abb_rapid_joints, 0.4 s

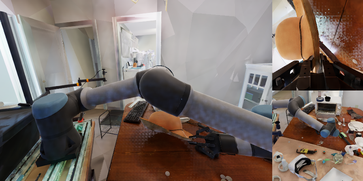R joints -210 -15 36 -35 -78 -50, 584 -122 108, -71 66 -23, -27 -56 -78, 10. Camera 230 -480 492, 23 93 -27, 97 -26 -5
MoveAbsJ [-210.1,-14.6,36.0,-34.9,-77.5,-50.3], vmax, fine, tool0;
g_MoveTo 10.5;

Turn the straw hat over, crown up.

MoveAbsJ [-210.2,-17.6,42.5,-43.5,-76.9,-63.9], vmax, fine, tool0;
g_MoveTo 0.0;
